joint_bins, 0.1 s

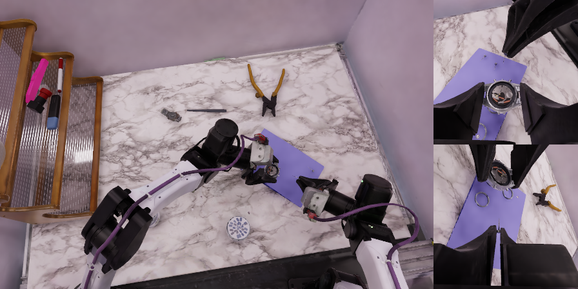R joints -19 60 23 -6 -61 -81, 281 -258 111, 61 72 -34, 72 -32 61, 5. L joints -44 128 90 17 57 19, 312 -185 124, -22 -95 -21, -97 22 -1, 49. Camera 74 -24 891, 39 -1 -92, -6 -100 -1

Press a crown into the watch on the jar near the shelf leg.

130 128 127 131 129 131 0 129 133 137 120 132 132 23
